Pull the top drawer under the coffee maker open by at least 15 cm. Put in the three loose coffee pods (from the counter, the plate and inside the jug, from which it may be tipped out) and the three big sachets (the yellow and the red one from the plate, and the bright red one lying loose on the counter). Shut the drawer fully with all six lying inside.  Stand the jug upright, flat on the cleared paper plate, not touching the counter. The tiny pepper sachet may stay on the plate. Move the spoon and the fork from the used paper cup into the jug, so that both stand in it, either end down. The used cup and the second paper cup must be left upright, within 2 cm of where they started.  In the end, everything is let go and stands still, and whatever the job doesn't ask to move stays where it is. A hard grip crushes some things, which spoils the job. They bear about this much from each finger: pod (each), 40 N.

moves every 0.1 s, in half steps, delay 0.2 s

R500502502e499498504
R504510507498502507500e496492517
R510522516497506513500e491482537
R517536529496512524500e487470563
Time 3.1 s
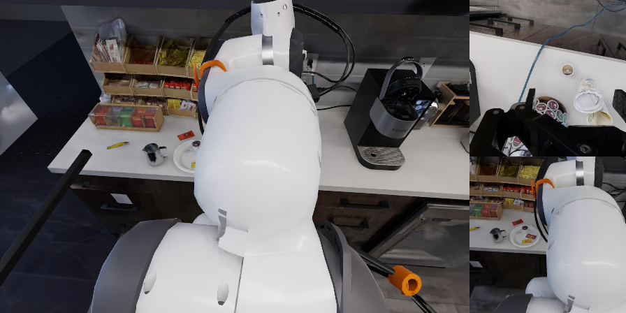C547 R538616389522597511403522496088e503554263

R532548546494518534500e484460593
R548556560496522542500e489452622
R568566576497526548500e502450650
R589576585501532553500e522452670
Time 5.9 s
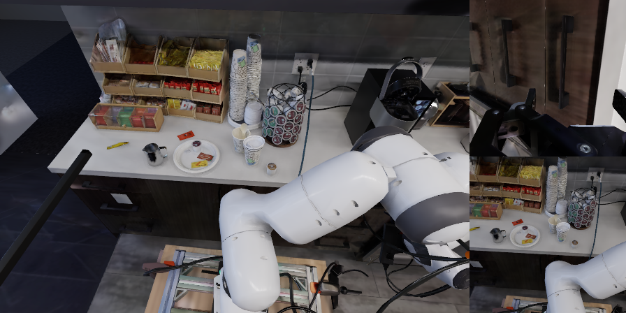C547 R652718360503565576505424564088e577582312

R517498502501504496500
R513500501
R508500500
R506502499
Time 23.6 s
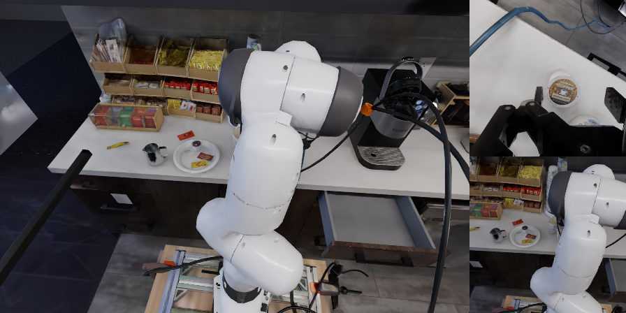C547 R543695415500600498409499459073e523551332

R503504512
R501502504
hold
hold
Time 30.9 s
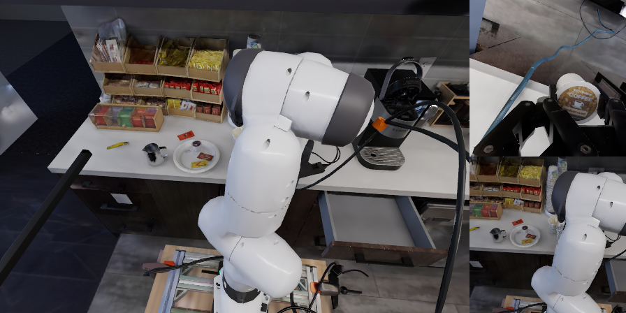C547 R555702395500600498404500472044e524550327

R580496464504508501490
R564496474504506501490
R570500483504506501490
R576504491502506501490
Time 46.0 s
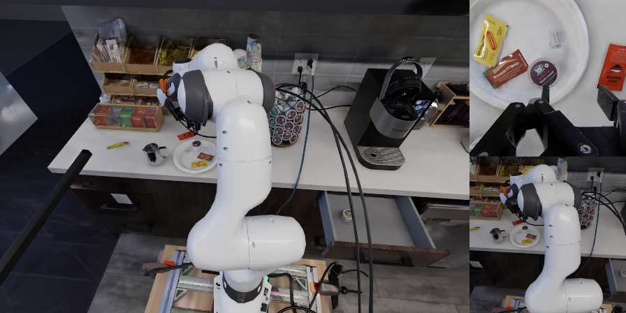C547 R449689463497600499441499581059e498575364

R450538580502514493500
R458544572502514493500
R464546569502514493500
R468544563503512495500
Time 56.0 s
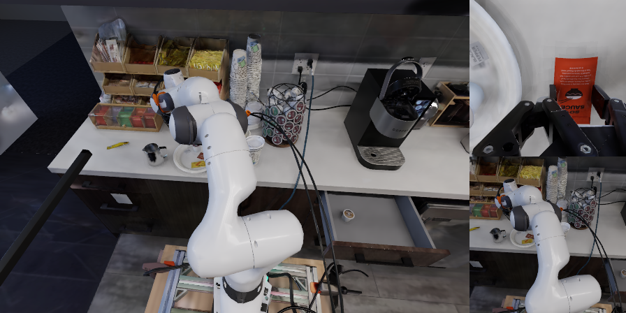C547 R436707481500600501451499587045e485603376

R569454405500484500490
R556476420500486502490
R555482422500484502490
R553480425503484503490
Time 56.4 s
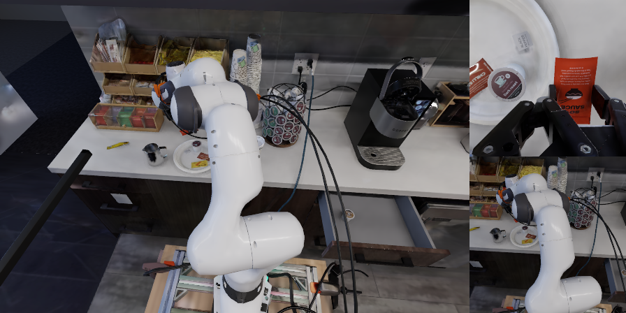C547 R444696471501600499448501586045e491585370

R557476424503482503490
R547476439503484503490
R551474440503484503490
R551474440503484503490
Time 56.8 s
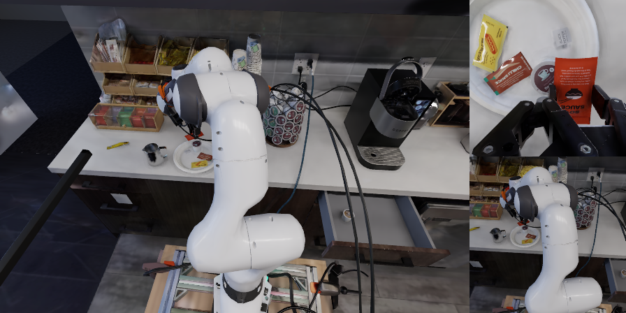C547 R453694460501600498444502583045e496574364

R556474437505482503490
R547476449505484503490
R549476449505484505490
R551476448505482505490
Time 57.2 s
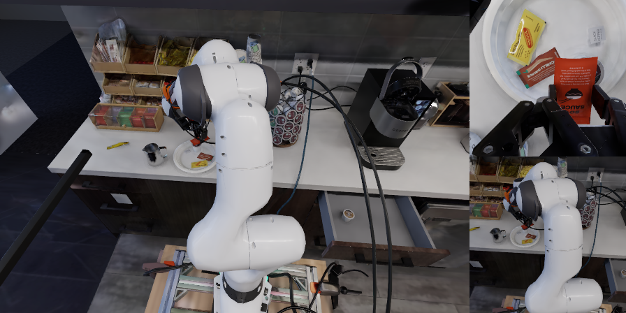C547 R461692450502600498440503580045e500566356

R558476444505482505490
R547478457505484505490
R551478456505484505490
R553478456505482505490
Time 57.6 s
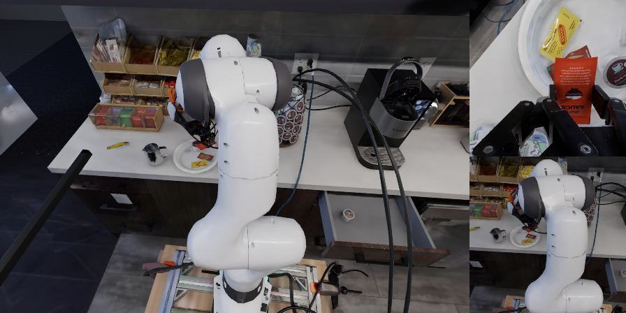C547 R469690441501600497436503577045e503559349

R558478453507482504490
R547480466507484504490
R551480465507482502490
R555480464507482502490
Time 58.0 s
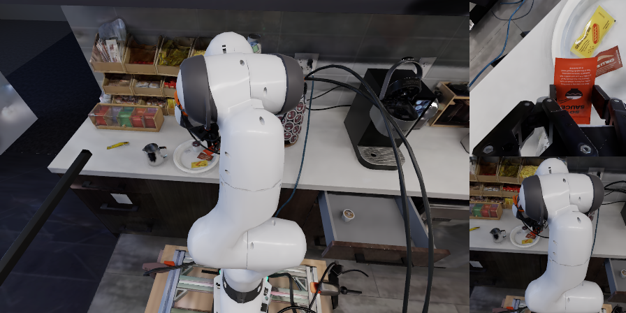C547 R477689433501600497433503574045e505555342

R562480460507480504490
R550482471507484504490
R555482472507484504490
R557484471509482502490
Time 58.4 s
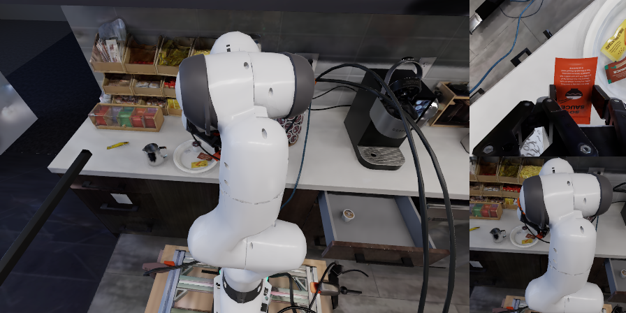C547 R486689424501600496429503570045e507551335

R567486469509480502490
R557486480509484502490
R561486479509484502490
R565488480509484502490
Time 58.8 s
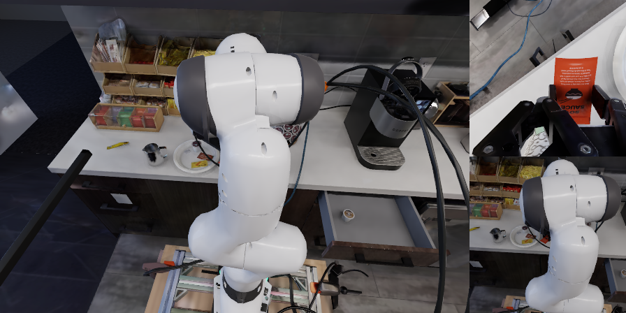C547 R497689415501600496425503566045e508548327

R572490476509482502490
R561490487509484502490
R563490487509484502490
R567492487509482502490
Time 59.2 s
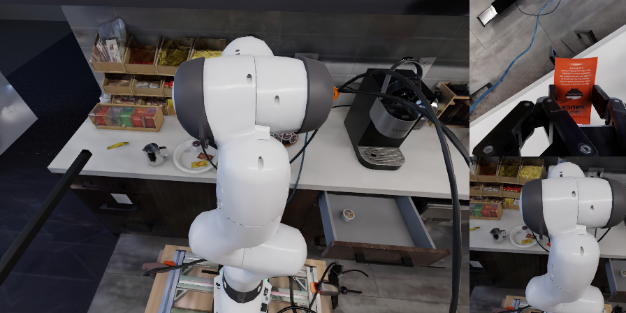C547 R506690408501600496422503562045e509547322

R576496483509482502490
R564494492509484502490
R568498493509484502490
R571500495509482502490
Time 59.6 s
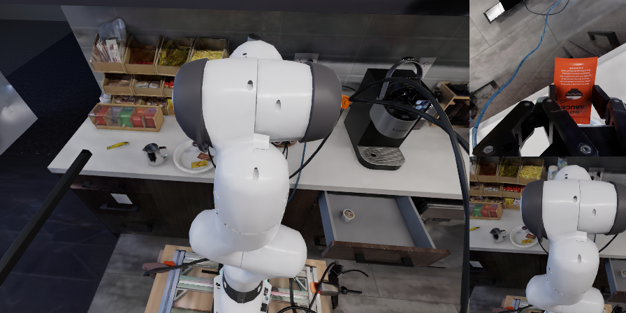C547 R516691401500600496419503559045e509546318

R581502492509480502490
R570500499508484500490
R574502500508484500490
R576504500508482500490
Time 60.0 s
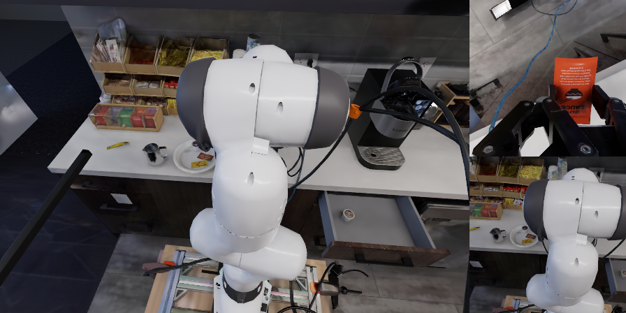C547 R526693395499600496416502554045e511545316

R586508497508480500490
R575506504508484498490
R580512505508484498490
R584518506508482498490
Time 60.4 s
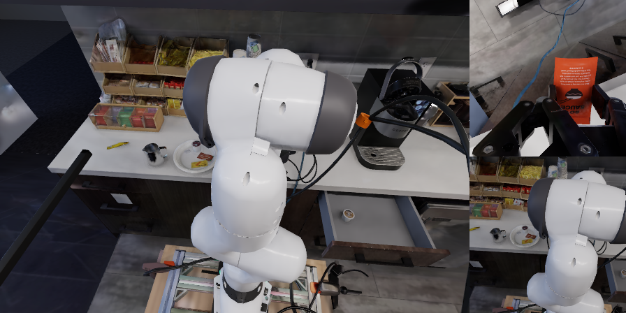C547 R536695390499600497414501550045e513545316

R596526503506480499490
R584524508506482499490
R589528509506484499490
R592530512505482497490
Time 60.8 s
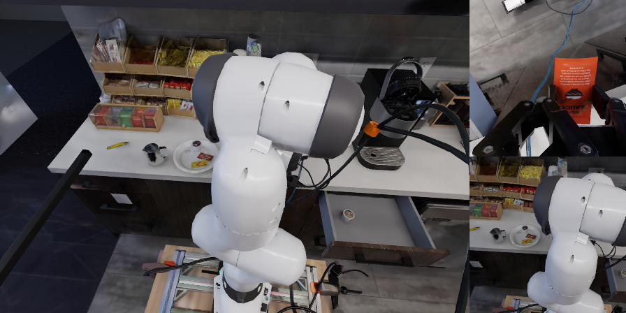C547 R544697386499600498412500547045e515546316

R602534512505482497490
R591528517505484497490
R597530517503484497490
R603532518503482497490
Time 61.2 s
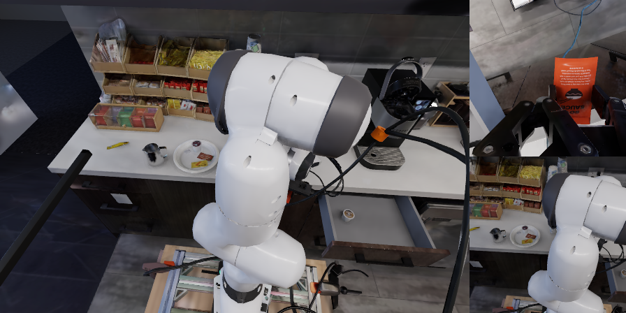C547 R555702381499600498409500542045e519547320

R613536515505480497490
R601532518505482497490
R605536515503482497490
R607538515503480497490
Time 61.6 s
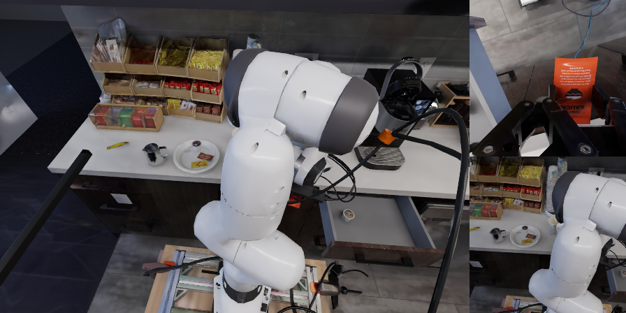C547 R565706378498600498407499537045e524549324

R616540512505480497490
R605534515505482495490
R606538513503482495490
R608540512503480495490
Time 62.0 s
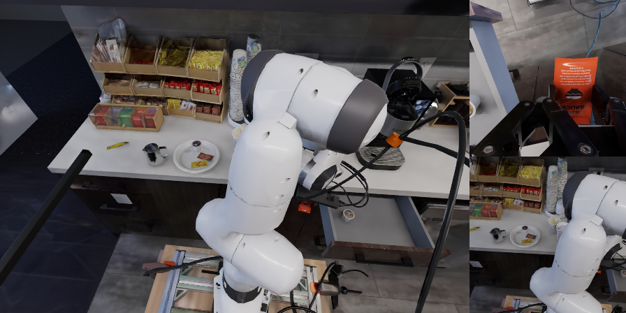C547 R574709375498600498406498533045e530551328

R618542510503478497490
R606538513505480497490
R608540512505478497490
R610542512505478495490
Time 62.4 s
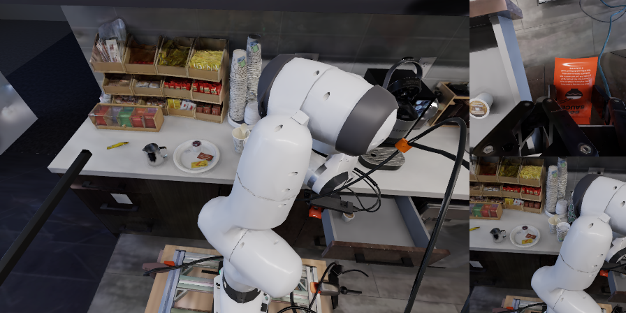C547 R586714371498600498404498527045e537555331

R618546510505476495490
R604540513505480495490
R608544512503482495490
R610546510503486495490
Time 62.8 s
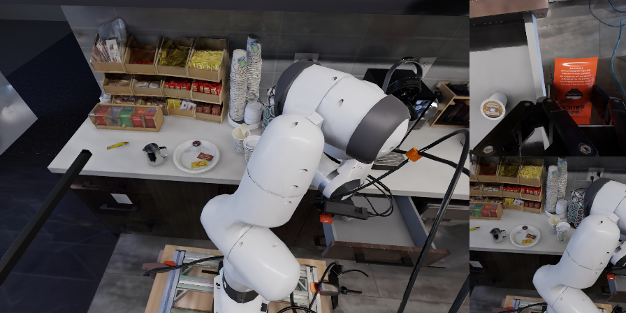C547 R597718367498600498402498520045e545559332

R619550507503488495490
R605544509503488497490
R607548506503488497490
R609550506503486497490
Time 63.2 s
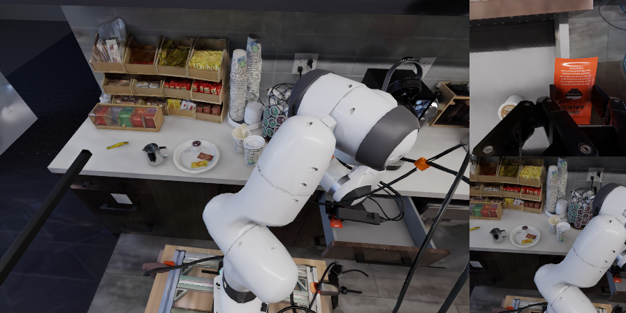C547 R608723365498600498401499517045e552564333

R616552504503486497490
R601546508504488499490
R595562509502486500490
R587574511502484500490
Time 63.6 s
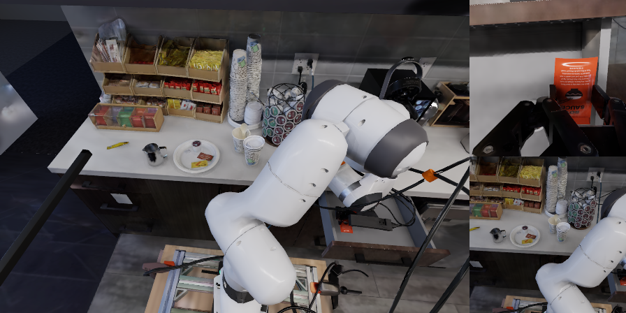C547 R619728362499600499401500515045e559570334

R578576516502484500490
R566580517502486500490
R556578519501488498490
R550570519503490497490
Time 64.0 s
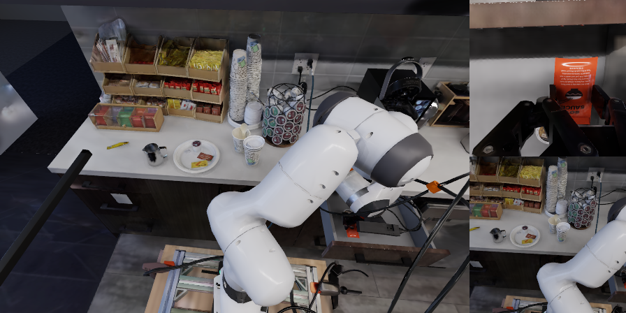C547 R626735360499600499401499512045e566577334

R547558521503490495490
R547550521505492495490
R544544520505492495490
R542540520505492495490
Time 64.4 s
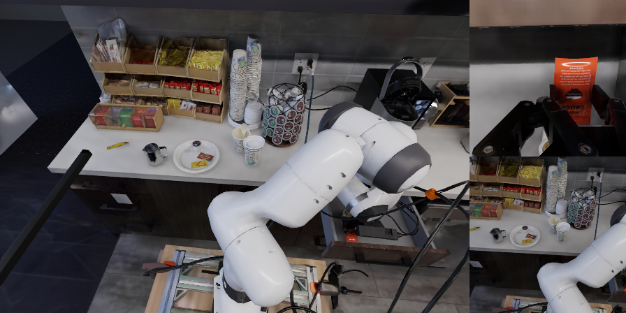C547 R627743359497600498401497511045e570583335

R540534519504492493490
R540534519504492493490
R538534519504492493490
R538536519505492495490
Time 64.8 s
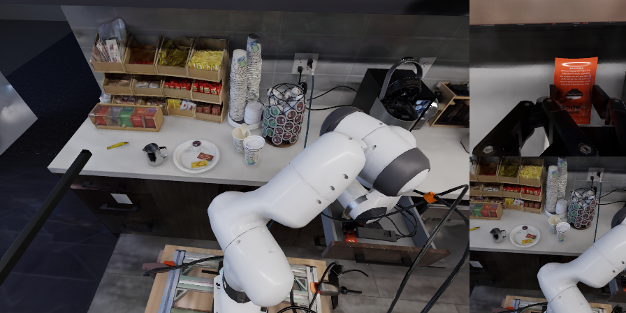C547 R628747360497600498401497511045e572587336

R538532519505492495490
R538526519505492495490
R538522519504492493490
R538518519504492493490
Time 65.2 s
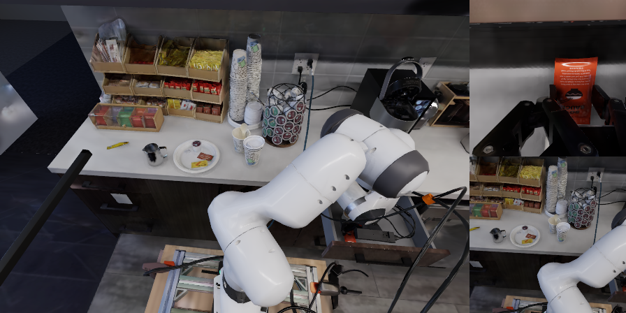C547 R628749360497600498401497511045e573589336

R538516519504492493490
R535516518504492493515
R531514517503492495515
R524512513501494498515
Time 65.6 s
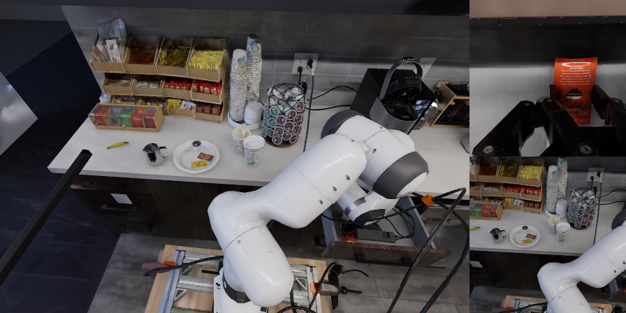C547 R629750360497600498401498511045e573590337

R515506509501498498509
R507502504
hold
R498496499
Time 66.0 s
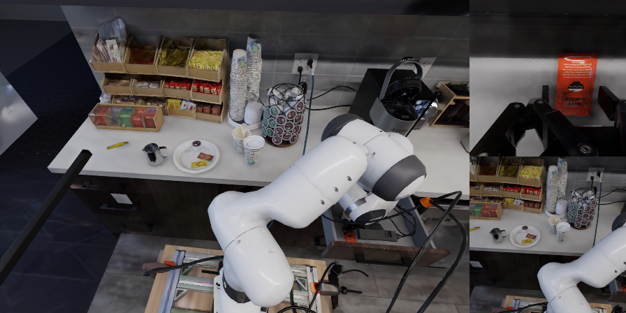C547 R633752362500600500400500508060e575593337

R497496497
R497496497
R497496497
R497496497
R496496499
R496496499
R496496499
R496496499
R496496499
R496496499
R496496499
R496496499
R498494499
R498496499
hold
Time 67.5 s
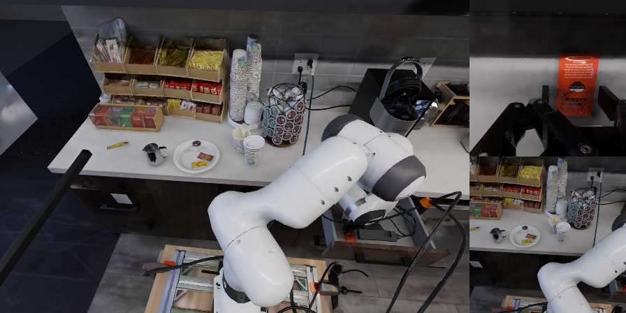C547 R633752362500600500400500508060e575593337

hold
hold
hold
hold
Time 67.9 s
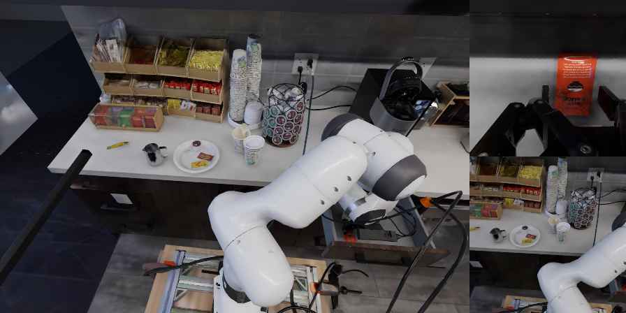C547 R633752362500600500400500508060e574592337

R502474501
R500448502
R489406507
R474372511
R439358521497498505500
R413354530497498505500
R385368535495498505500
